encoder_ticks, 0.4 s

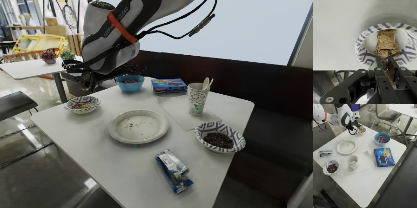R joints 19 73 -13 -56 5 158 15, 868 164 102, 50 -2 -87, 2 100 -1, 16. Camera 268 471 345, 55 -70 -45, -79 -62 0
2265,2879,1902,1408,2103,3850,2215,16

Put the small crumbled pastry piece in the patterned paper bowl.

2251,2918,1913,1487,2099,3840,2194,0
